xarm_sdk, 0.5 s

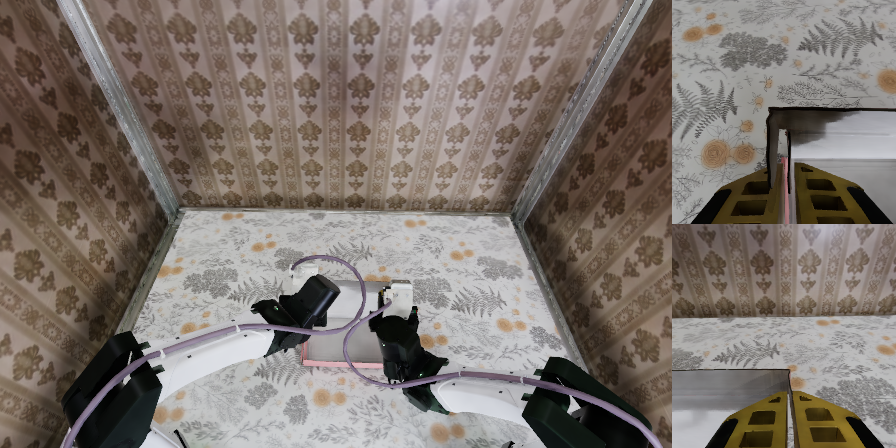R 339 -103 170, 98 -1 -18, -1 -100 1, 0. L 340 87 129, 72 1 -69, 1 -100 0, 2. Camera -81 7 856, 67 2 -74, 3 -100 0
right.set_servo_cartesian([339.5, -102.9, 170.4, 178.4, -79.5, 1.2])
right.set_gripper_position(3)
left.set_servo_cartesian([339.6, 87.4, 129.0, -179.7, -46.0, 0.1])
left.set_gripper_position(14)

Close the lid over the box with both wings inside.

right.set_servo_cartesian([338.8, -102.7, 170.2, 178.1, -79.5, 1.7])
right.set_gripper_position(183)
left.set_gripper_position(0)
